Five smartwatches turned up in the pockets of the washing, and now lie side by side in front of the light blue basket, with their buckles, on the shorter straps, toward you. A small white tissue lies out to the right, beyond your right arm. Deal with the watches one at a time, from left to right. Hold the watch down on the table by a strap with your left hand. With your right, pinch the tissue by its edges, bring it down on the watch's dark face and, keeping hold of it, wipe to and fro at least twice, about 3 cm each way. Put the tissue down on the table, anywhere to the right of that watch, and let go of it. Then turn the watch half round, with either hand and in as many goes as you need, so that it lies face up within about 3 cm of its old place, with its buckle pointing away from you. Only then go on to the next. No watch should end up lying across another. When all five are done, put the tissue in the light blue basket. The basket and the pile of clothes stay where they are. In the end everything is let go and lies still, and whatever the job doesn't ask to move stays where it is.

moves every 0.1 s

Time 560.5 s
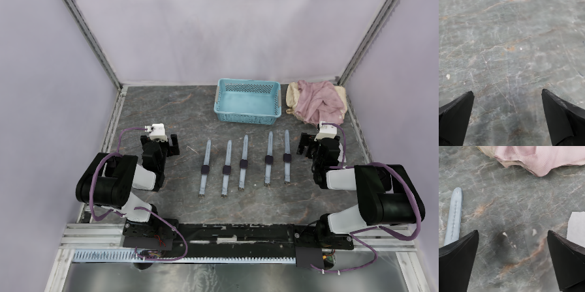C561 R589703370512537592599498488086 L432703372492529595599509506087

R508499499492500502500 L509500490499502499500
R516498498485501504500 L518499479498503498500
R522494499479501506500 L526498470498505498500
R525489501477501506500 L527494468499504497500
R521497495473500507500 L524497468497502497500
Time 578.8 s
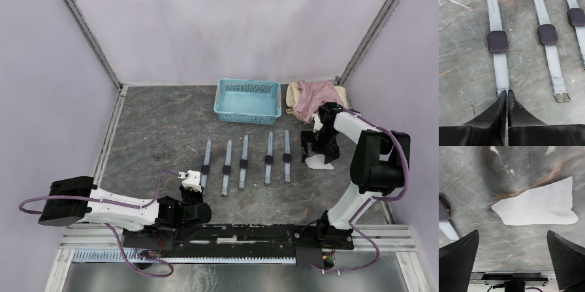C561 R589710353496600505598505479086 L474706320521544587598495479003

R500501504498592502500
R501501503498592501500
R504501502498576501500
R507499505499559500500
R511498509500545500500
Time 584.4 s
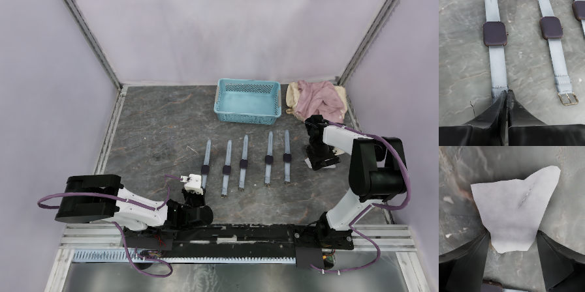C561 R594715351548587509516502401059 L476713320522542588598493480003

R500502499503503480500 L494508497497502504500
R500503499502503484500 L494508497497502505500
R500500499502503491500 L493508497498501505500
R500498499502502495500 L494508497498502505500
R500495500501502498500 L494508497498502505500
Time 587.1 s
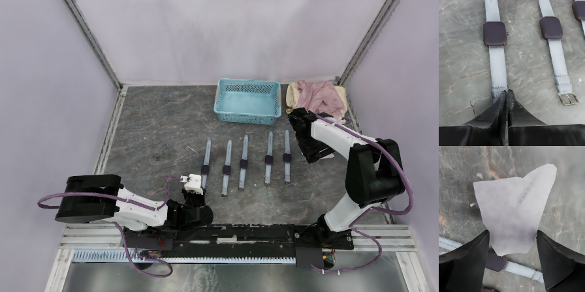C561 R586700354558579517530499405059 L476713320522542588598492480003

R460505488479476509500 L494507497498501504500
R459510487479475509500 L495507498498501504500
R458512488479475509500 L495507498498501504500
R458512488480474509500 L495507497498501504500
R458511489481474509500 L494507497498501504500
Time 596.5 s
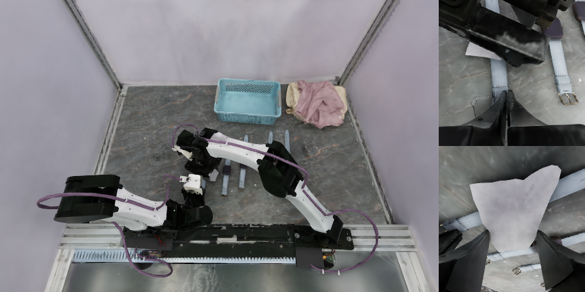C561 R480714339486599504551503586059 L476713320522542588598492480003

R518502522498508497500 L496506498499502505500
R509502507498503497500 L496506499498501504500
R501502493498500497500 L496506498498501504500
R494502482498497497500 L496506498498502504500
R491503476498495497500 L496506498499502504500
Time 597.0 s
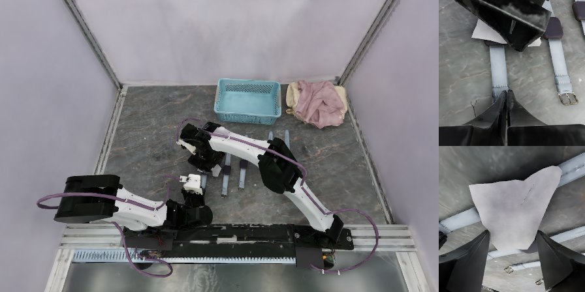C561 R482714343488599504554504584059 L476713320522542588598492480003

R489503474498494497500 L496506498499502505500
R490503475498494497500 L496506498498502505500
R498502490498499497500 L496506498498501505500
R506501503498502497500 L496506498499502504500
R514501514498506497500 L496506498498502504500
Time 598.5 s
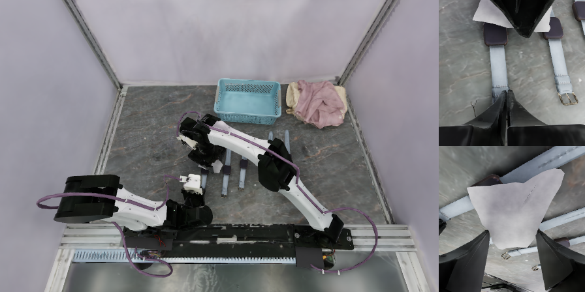C561 R484708345493600501556504582059 L476713320522542588598491480003

R505497501 L496506498498502505500
R504499501 L496506498498502505500
R504500501 L496506498499501505500
R502500501 L496506498498502505500
L496506498498502504500
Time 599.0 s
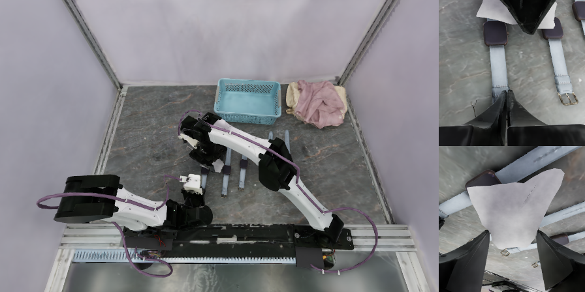C561 R485708345494600500558504581059 L476713320522542588598491480003

L496506498499501504500
L496506498499502505500
L496506498498502505500
R513499502501504500500 L497494499498501505500
R526498503501508500500 L498481499498502504500
R539495504502512500500 L499470499499501504500
R539483510505514504500 L502459502
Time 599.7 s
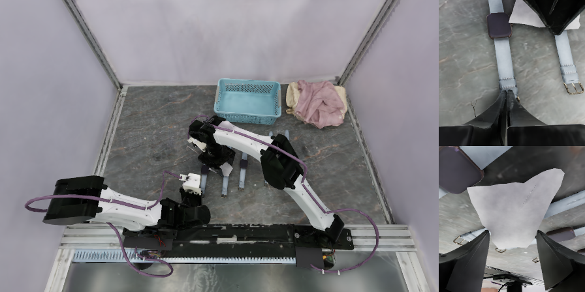C561 R496712343501600495564503577059 L473712318522549585597498476003

R533476515509515508500 L508460506504498499500
R531477514509514508500 L511466508505497496500
R532485512508514506500 L510474509506497495500
R534490510507513505500 L512476509506497493500
R537494509506514504500 L516475516500495490500
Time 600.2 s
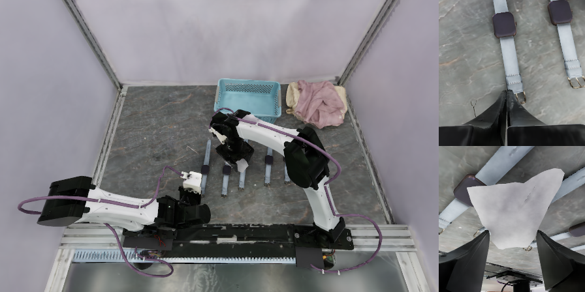C561 R512708346498600499577502564059 L471709317519553583597504475003

R537493509507514504500 L517474522493493488500
R537492510507514504500 L517477526486492488500
R537492510508513504500 L517482523483495490500
R537494509507513504500 L517487520481497492500
R539495509507513503500 L517490519480499493500
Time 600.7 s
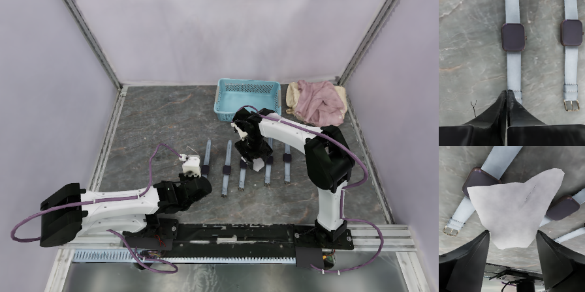C561 R529707348497600502588501548059 L471707325511570571599495489003

R539495509507513503500 L517491520480498494540
R539496508507513503500 L517490521480498494540
R540496507507513503500 L517490522481497494540
R540496507507512502500 L516490523481497495527
R540496507507512502500 L515491524482496496522
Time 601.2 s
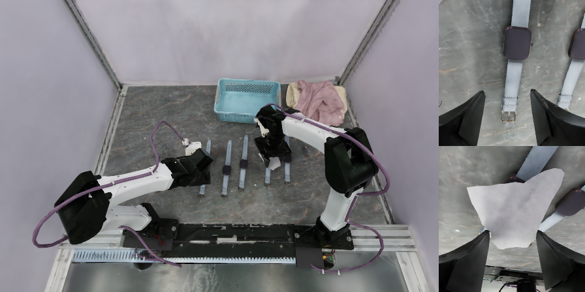C561 R547707350497600505595501531059 L472708330506590544600493501063

R540497508506512502500 L513492525482496496510
R541498507506512502500 L511493525483495497500
R541498506506511501500 L509494526483494498500
R541498505506510501500 L509494526483494500500
R541498505506510501500 L508495526483494501500
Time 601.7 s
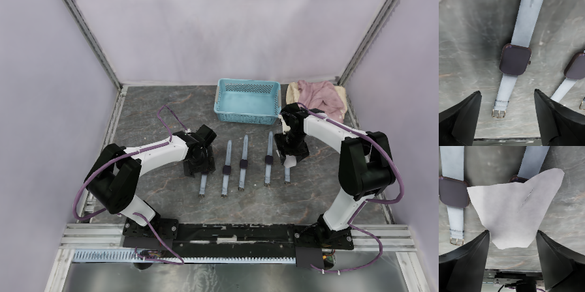C561 R564707351498600508599501511059 L474709337502599515599496513068

R542498506506509501500 L506496525483493502500
R542499505506509501500 L503497524483493503500
R541501504506508501500 L502496518489495502500
R540503504506508502500 L501495513496498501500
R538509504506506502500 L501494508
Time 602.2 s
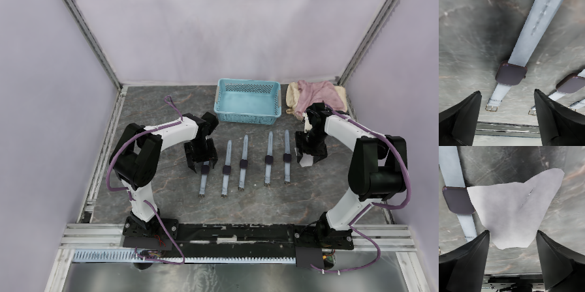C561 R582709352499599510600501492059 L475710342498600493598503521068

R533513505506503502500 L502493510504501499500
R521512504505500501500 L504494514506501499500
R511514505505497501500 L504494516507501499500
R505517505504495501500 L504495516507500499500
R502518502502495501500 L503496513506500499500
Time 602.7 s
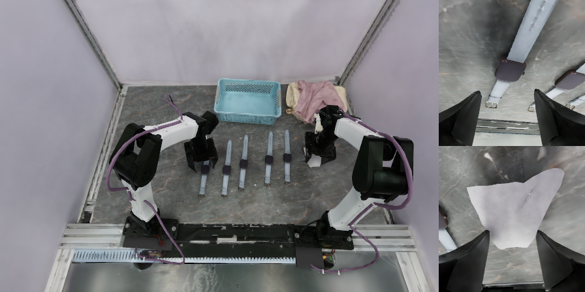C561 R590712354500599514599502488058 L476708342499600493598502520068

R502518501502496501500 L501498509504500500500
R500513501502497501500 L500499507504500500500
R499510501502497501500 L500498506503500500500
R499507501502497501500 L500499504
R499507500501497501500 L500499502
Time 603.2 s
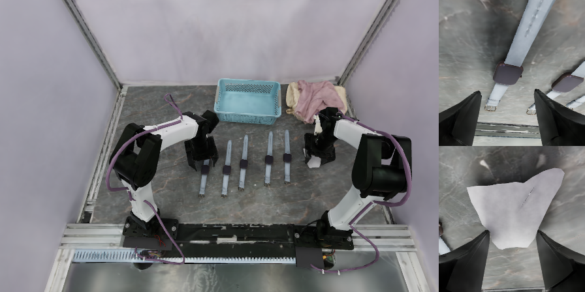C561 R591714354500599515599502488058 L476708344499600496598502520068

R499506499501497501500
R499506498501497501500
R499506498500497501528
R499503500501498501528
R499501501501499501522
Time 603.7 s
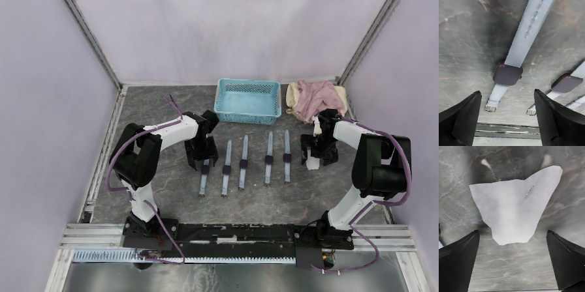C561 R590716354499599515600503491085 L476709344499600497598502520068

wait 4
R500494500
R500490499
R500489499
R500487500496500500500
R500484502493500500500
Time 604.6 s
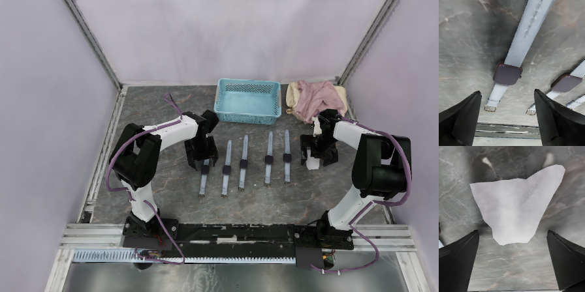C561 R590715353498599514600503491086 L476708344499600497598502520068

R500483504493500500500
R499486502490500501500
R499488496487500501500
R498489494487500501500
R499491494491500500500
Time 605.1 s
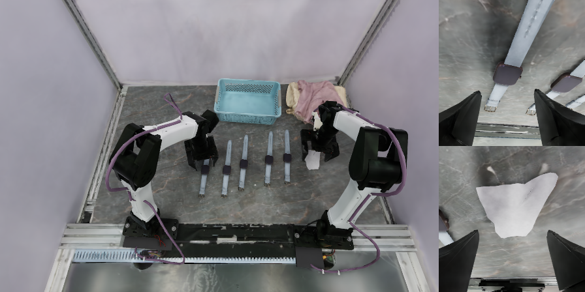C561 R590712356497600506600504491086 L476708344499600497598502520068

R498492493494500500500
R499494494496500500500
R499494497497501500500
R499494499
R499494499
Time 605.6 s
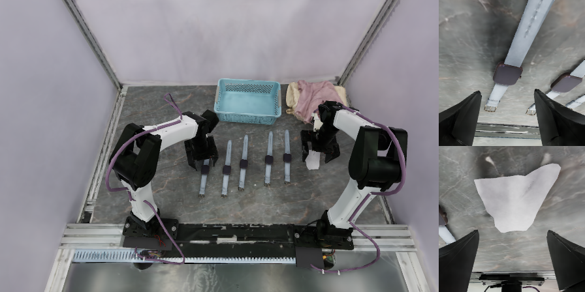C561 R590711354497600502600504491086 L476708344499600497598502520068

R499495500
R499497500
hold
hold
hold
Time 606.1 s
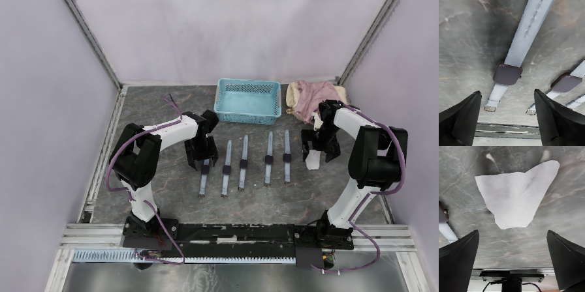C561 R590710354497600501599504490086 L476708344499600497598502520068

hold
hold
hold
L500508500
L500517501
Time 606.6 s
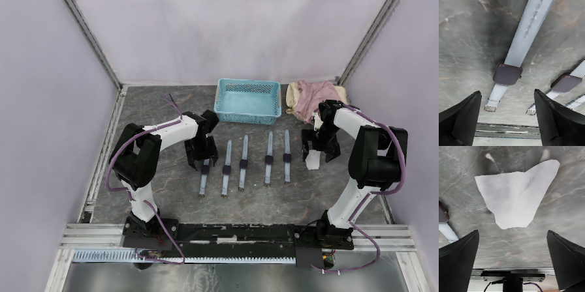C561 R590710354497600500599504490086 L476708345499600497598501520068

L500521501
L499525499
L497526495497500502500
L497525493497501502500
L496522493496501502500
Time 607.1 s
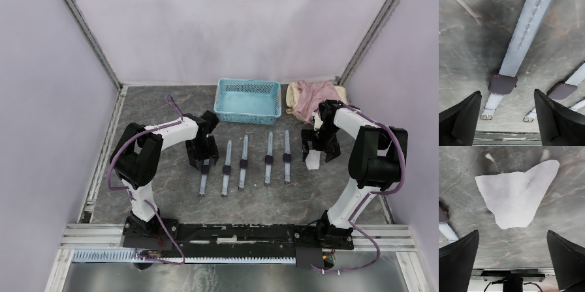C561 R590710354497600501599504490086 L477711346501600500598499520068

L496520492496501502500
L496518492496501502500
L496518492496501503500
L495517491495501503500
L495517491495501503500
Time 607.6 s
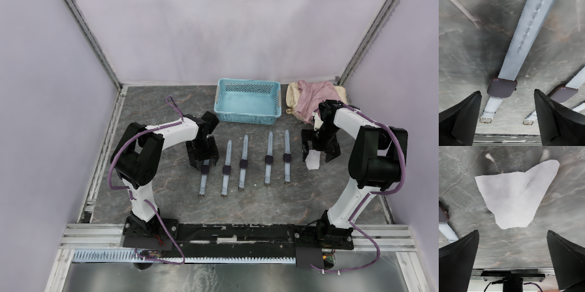C561 R590710354497600501599504490086 L477713346501600500598499520068

L495515491496501503493
L497509494498501501493
L500502499500500500486
L501499501501500500486
L500499500500500500486
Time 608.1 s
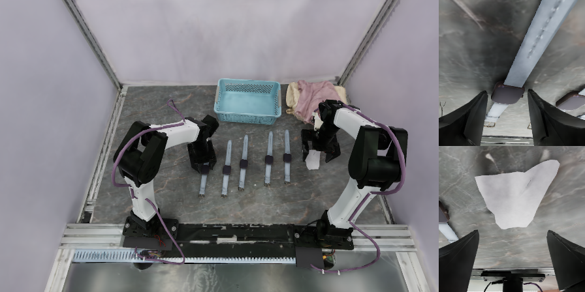C561 R590710354497600501599504490086 L476716344499600497598502520049

L500499500500500500486
L500500500500500500486
L500499500500500500486
L500500500500500500486
L500499500500500500493
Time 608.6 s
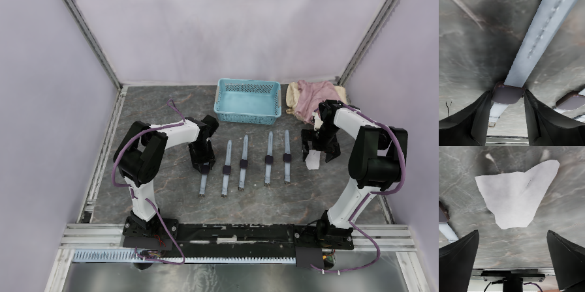C561 R590710354497600501599504490086 L476716344499600497598502520042

L500499500500500500493
L500492500500500500493
L500484500
L500468497
L501452496
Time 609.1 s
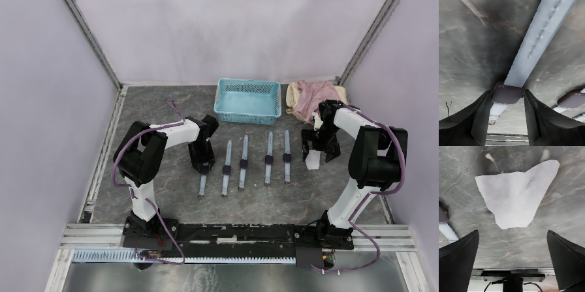C561 R590710354497600501599504490086 L475714344498600495598503520042

L503438496
L503430495503500499490
L501448493
L499468491
L498484491
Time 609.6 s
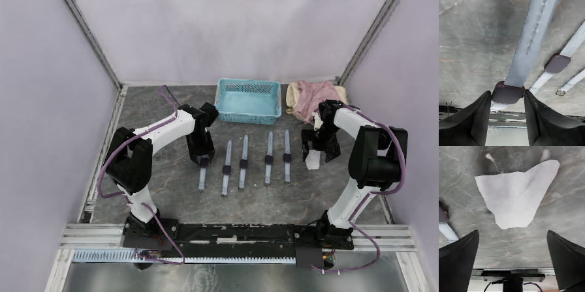C561 R590710354497600501599504490086 L476698344500600498598501519042

L499490494
L501490497
L502490500
L503490501
L502491502
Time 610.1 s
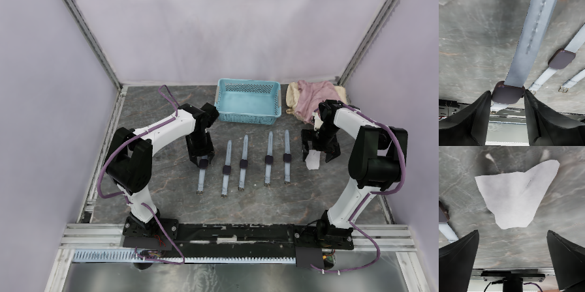C561 R590710354497600501599504490086 L476697342498600496598502519042

L501494502
L500496501
hold
hold
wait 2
L500501500500523500490
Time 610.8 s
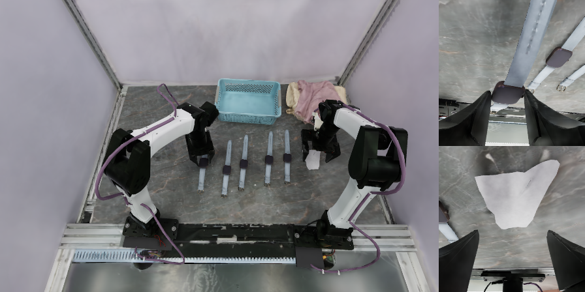C561 R590710354497600501599504490086 L476695343499600498598502519042

L500501500500547500490
L500501500500568501490
L499504500500580502490
L497508499499585504490
L495511500498587505490
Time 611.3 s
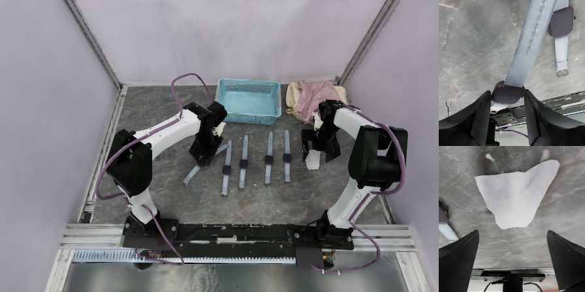C561 R590710354497600501599504490086 L476693341499600502584502446042

L495511502498588505490
L495510503498589505490
L495510503499589505490
L495510501499590505490
L494510499499590505490
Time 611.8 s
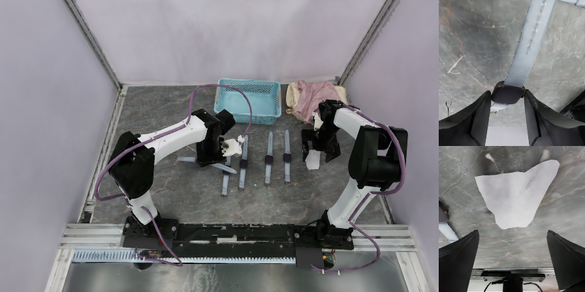C561 R590710354497600501599504490086 L474694342498600503498503400042

L497507501499590503490
L499506503500590502490
L501507503500590502490
L503522499499573502490
L505536497499555501490
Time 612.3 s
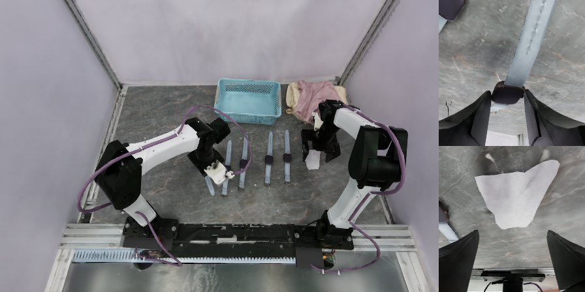C561 R590710354497600501599504490086 L472695343500600505417503444042

L507549495498541501490
L508553495498533500490
L509546498499523499490
L508541499499515499490
L506534499498509499490
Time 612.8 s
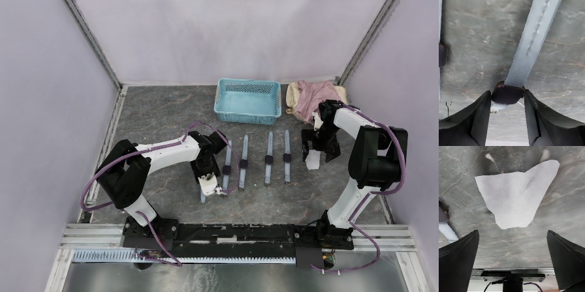C561 R590710354497600501599504490086 L473708343501600505404503472042

L504529498498506500490
L501524496497504501490
L499522494496503501490
L497520493496503502490
L496519491495503502490
